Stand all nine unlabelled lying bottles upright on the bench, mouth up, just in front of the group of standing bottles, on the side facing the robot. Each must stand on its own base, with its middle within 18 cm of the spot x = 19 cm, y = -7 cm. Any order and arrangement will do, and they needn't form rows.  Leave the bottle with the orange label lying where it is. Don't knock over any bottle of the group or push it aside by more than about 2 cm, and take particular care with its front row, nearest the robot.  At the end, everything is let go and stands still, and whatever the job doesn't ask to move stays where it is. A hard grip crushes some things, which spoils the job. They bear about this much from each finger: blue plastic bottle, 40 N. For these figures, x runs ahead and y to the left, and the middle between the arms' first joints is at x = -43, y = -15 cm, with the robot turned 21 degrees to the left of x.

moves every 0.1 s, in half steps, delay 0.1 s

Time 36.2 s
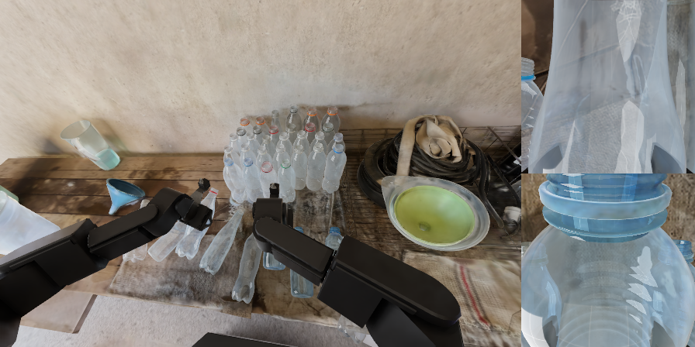C551 R492650314501598520600501491056e548595261 L436649325513598518589496455055e363596283

R494490498 L484500499
R497494501 L487494508
R497492501 L487492508
R497492501 L487492508
R497494501 L489494507
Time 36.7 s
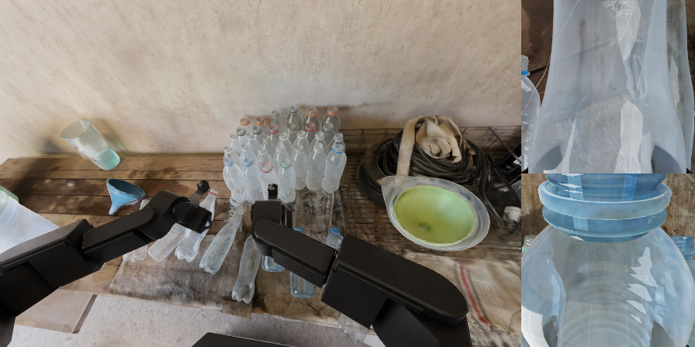C551 R492649313501598519600500492056e549593261 L434649325511598517589498455055e362595283

R499496502 L492496504
R499496502
hold
hold
hold
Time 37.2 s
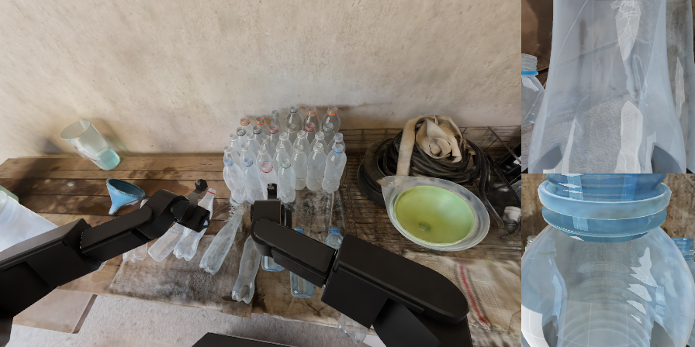C551 R492649313501598519600500492056e549593261 L434649325510598518589499455055e361594283

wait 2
R509490505509502499500 L513486500508500496500
R520480511518504498500 L525472500515500492500
R533470513524506498500 L546458496523504487500
R540464520530508498500 L560450497527506482500e514496509
R542464520532510498500 L572452493528506480500e524502510
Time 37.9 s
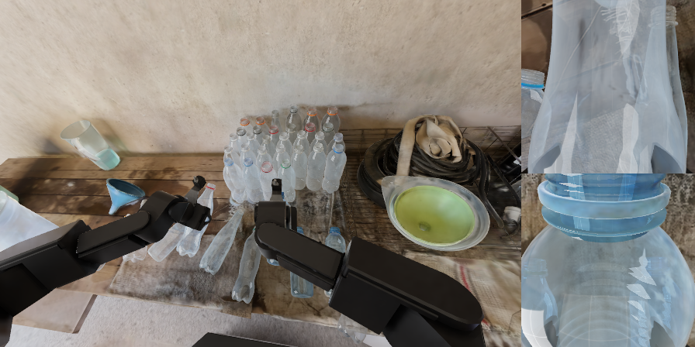C551 R498642318506592538599499488055e553592259 L438642327517592534590500457055e362594283

R540468520530508498500e527498475 L575454491527506484500
R527486507518504498500e519502481 L568472487519508487500
R532486511518504498500 L579480484517510487500
R539482522527506496500 L580480493522506486500
R539488515520508498500 L574488487517506487500
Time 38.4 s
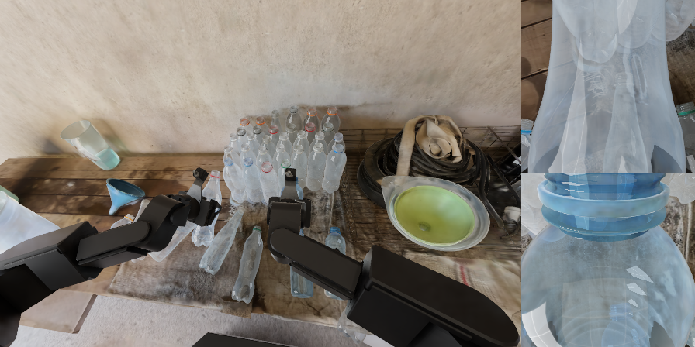C551 R508634325512579560598499482055e558592254 L450630331526579556590500457055e367596285

R540496518518506496500 L581494485517506487500
R542494531527506494500 L578500493520504486500
R543504523518508496500 L573512489513506487500
R551516524518510496500 L570520498515504488500e555550487
R557516538526508492500 L570520513521500488500
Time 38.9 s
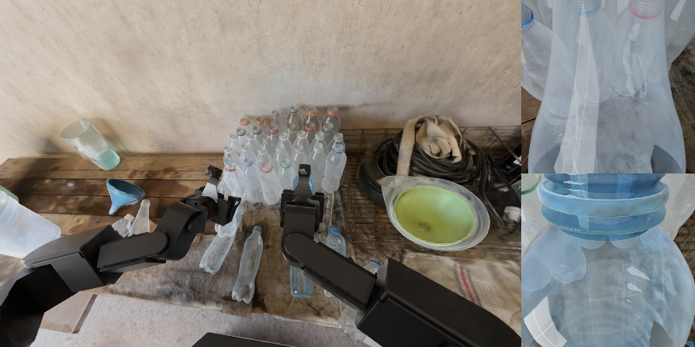C551 R516629332517562577598499479055e561597248 L466624332538560571588500453055e378601285

R551524525516510495500 L559528505510498489500
R554532527517512493500 L564528511513500487500
R552528541527508490500 L563524526522500484500
R544538527515508494500 L547536518510498491500
R537548527512508496500e475546485 L546550513509498492500
